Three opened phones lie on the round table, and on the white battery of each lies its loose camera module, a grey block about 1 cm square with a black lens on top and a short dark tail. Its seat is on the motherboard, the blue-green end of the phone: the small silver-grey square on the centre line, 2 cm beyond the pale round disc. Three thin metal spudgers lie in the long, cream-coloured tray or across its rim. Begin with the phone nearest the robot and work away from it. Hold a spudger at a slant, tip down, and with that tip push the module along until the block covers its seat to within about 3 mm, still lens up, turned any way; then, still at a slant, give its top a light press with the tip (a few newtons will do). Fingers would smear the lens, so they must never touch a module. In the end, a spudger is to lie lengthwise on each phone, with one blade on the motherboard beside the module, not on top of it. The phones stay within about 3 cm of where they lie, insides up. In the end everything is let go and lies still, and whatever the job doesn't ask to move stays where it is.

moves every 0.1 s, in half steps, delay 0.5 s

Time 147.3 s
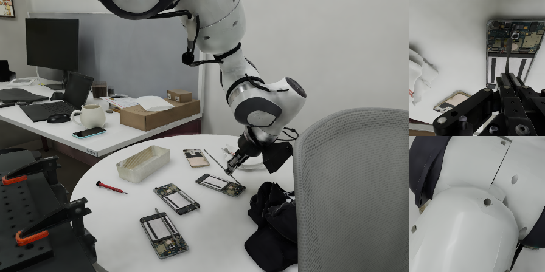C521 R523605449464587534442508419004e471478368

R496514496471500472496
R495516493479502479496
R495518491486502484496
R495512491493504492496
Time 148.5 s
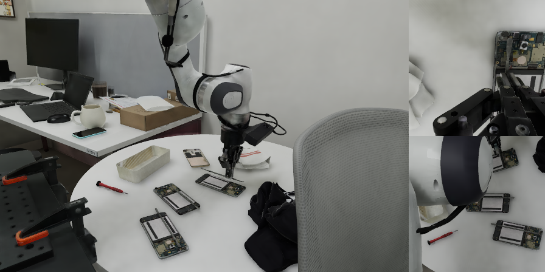C521 R524611452499600500446500416004e458472390

R493508501
R495506502
R495504502
R494504504
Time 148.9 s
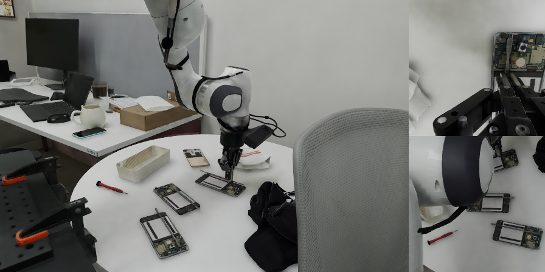C521 R524613451499600500446500416004e458473390

R494502504
R494502504
R494502504
R496500504
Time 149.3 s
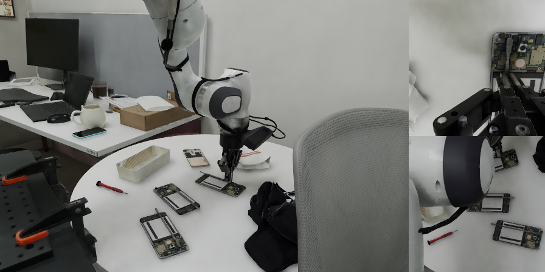C521 R524614451499600500446500416004e458473390

R496500503
hold
hold
hold
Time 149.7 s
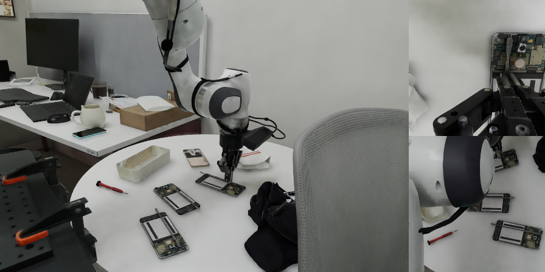C521 R524614451500600500445500416004e458473390

hold
hold
hold
hold
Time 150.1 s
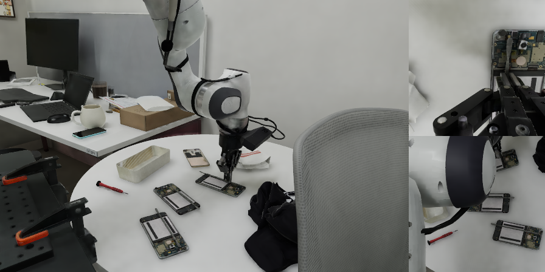C521 R523614451499600501445500417004e459473389

hold
R500500500500498500514
R500500500500498500511
R500500500500498500510
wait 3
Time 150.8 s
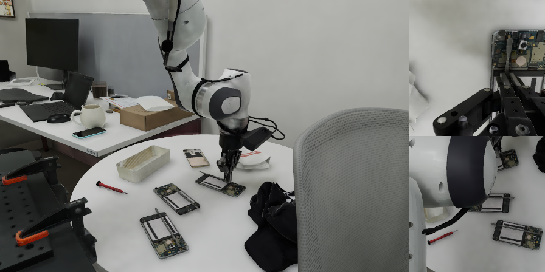C521 R523614451499600501445500417005e459474389

hold
hold
hold
hold
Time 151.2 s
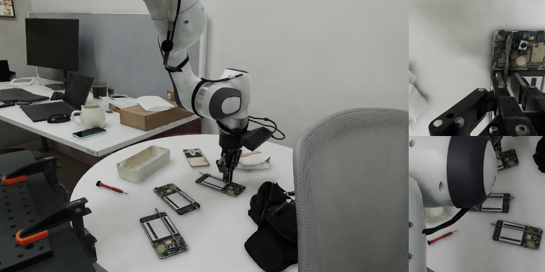C521 R523614451499600501445500417015e459474389

R500486500
R500472500
R500444500500500500540
R499418497500500500540
R496386496497500501540
R491362491496502503540
R485370486496502504540
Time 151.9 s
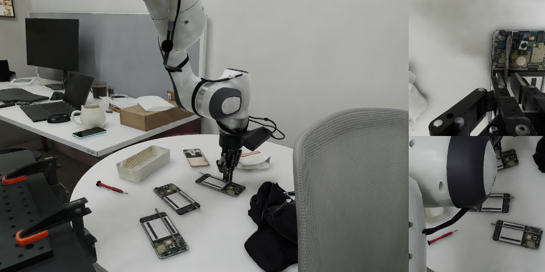C521 R523614451499600501446500416015e459473389

R480384481496502504540
R478416478495502506530
R478440478496504507520
R479464479496504507511
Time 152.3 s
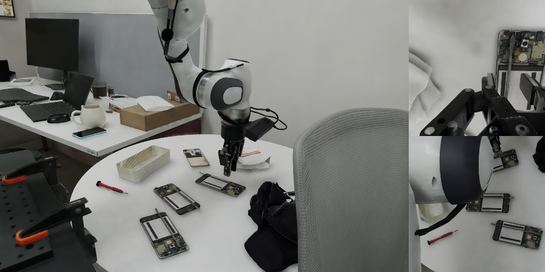C521 R525605453501600502446502416043e458467389

R482478482497504505500
R483486485497504505500
R486488488497504505500
R487486489497504505500
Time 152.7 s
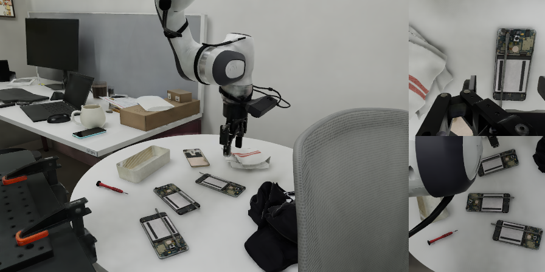C521 R526590454502600502447502415081e456456387

R489486490497504505500
R490486493
R492488494
R495494497
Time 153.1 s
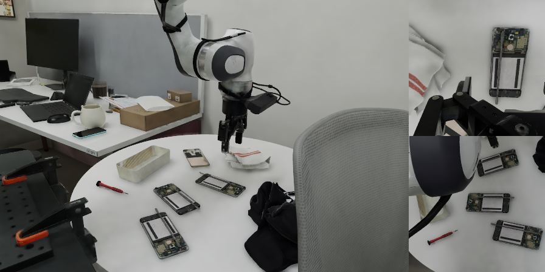C521 R525588452501600501446502416087e455453386

R496498500
hold
R499504502
hold
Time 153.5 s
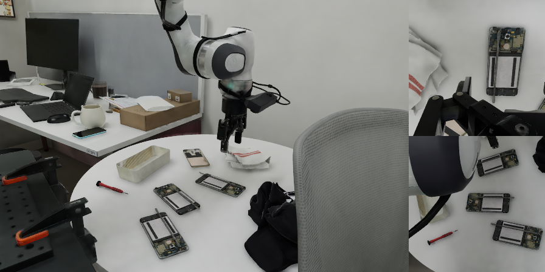C521 R524587451500600500446500416087e455453385

hold
R504502502
R504502502
R504502502
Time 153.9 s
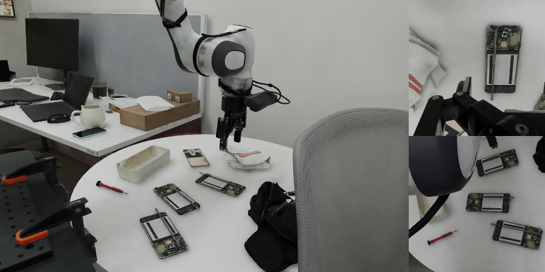C521 R523586451498600500445499416087e455452385

R504502502
R504502502
R504502502
R504502502
R504502502
R504502502
R504502502
R504502502
R504502502
R504502502
R504502502
R504502502
R504502502
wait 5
